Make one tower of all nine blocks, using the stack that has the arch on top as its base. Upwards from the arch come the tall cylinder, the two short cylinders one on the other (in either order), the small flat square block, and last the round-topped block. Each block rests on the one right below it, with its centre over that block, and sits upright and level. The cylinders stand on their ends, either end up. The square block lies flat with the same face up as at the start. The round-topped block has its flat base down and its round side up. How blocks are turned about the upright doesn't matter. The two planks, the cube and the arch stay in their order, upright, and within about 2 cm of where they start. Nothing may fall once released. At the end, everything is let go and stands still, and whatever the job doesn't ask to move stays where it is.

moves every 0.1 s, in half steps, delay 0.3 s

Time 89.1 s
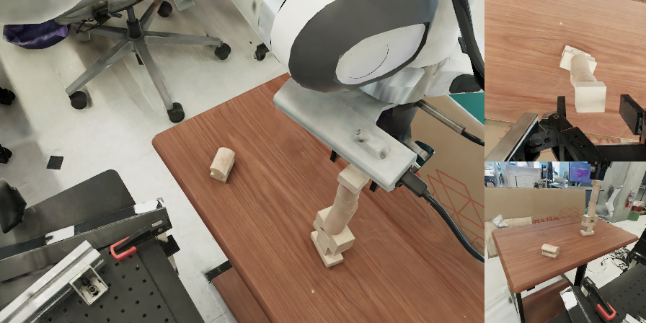C555 R535628334501600501430500571058e434520283

R422470553496484504500
R420480553496484504500
R437488538496488504500
R437494538496490502500
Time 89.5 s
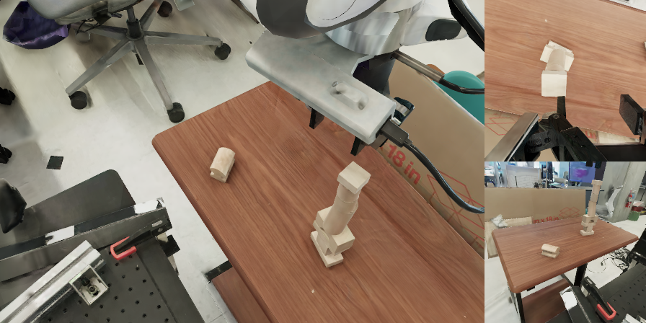C555 R526619343501600502424500565058e427518281

R433500540496488502500
R426504549496486502500
R439504540496490502500
R441516540496490502500
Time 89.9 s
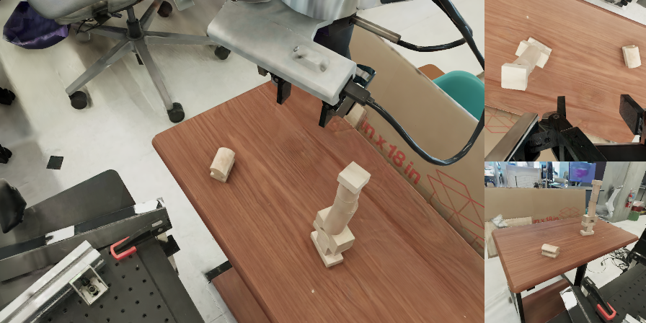C555 R518617350501600502419500559058e424518280

R442526542498490502500
R438538548498488500500
R451532540498490500500
R455544540500490500500
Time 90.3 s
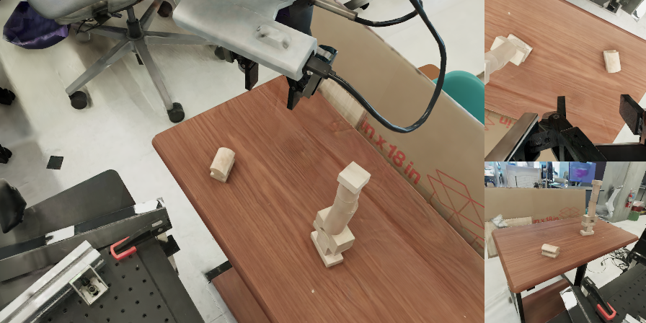C555 R508619357500600501415499552058e421517281

R463556537500488500500
R461572539500486500500
R471562535500488500500
R477572533498486500500
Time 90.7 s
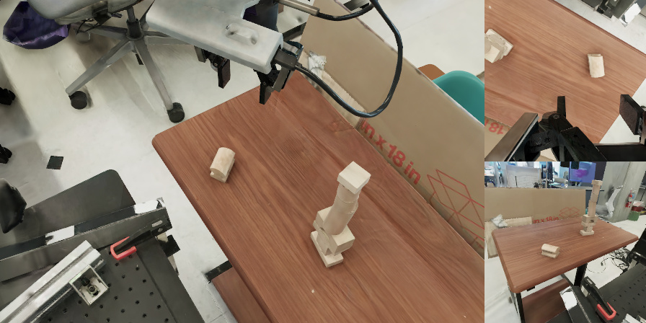C555 R500624363499600500411499546058e421517282

R485580529498484500500
R485592529498482500500
R491578524498484500500
R495582520498488500500
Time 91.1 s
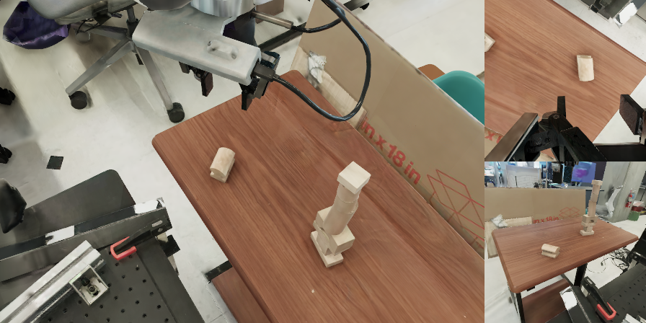C555 R493634367499600501409499540058e422518285

R499586520500490500500
R499596518500490498500
R501582516498492498500
R501586514498494500500
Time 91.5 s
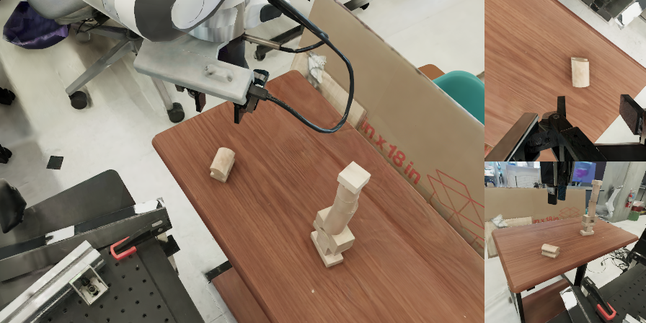C555 R491644369499600500407499536058e426519288

R503584514
R505582514
R504576512
R506566512
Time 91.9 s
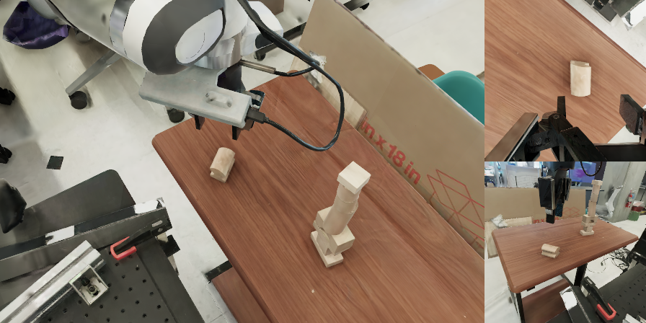C555 R490657370499600501406499533058e431522293

R506556510
R508546510
R508540508
R510536508
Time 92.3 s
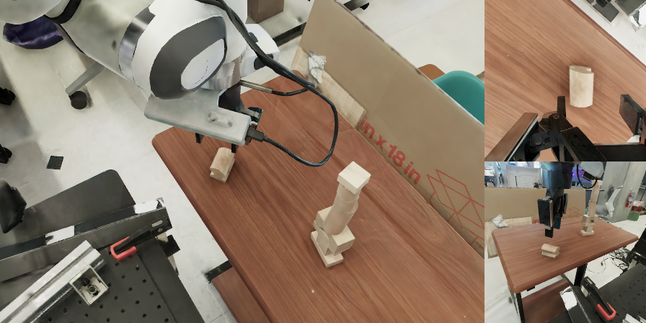C555 R489665370499600501405498532058e435525297

R510534508
R510534506
R512534506
R512530506
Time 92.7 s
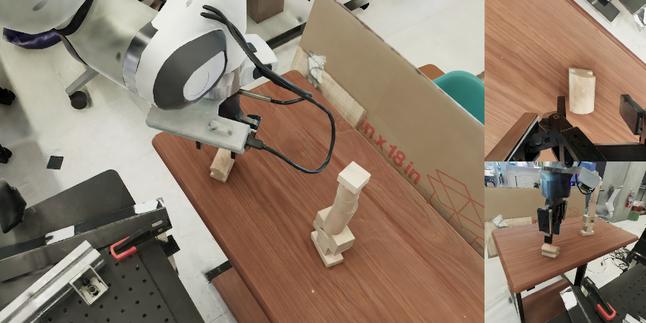C555 R489669371498600501405498531058e438526299

R512524506
R512518506
R512514508
R512512508
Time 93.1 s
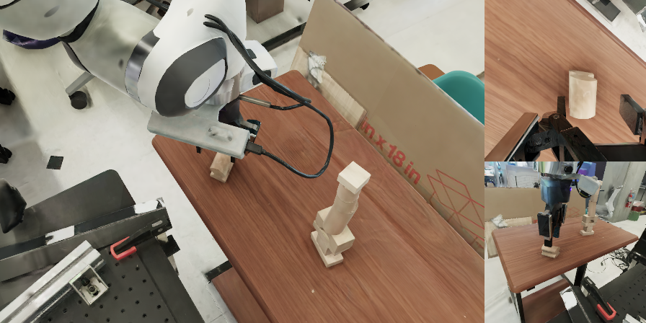C555 R489672371498600501405498531058e439527300

R510512508
R508510508
R506506508
R504502504
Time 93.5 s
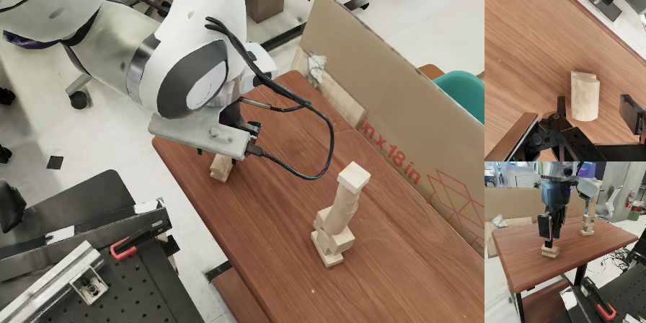C555 R489673371499600501405499532058e440528301

hold
hold
hold
R498498498
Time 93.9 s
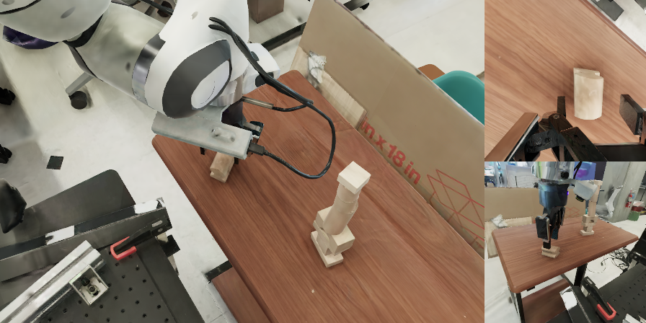C555 R490674372499600500405499532058e441529302

R498498498
R498498498
R498498498
R498498498
R498498498
R498498498
R500510500
R500522500
R500534502
R502544502
R502544502
R502538502
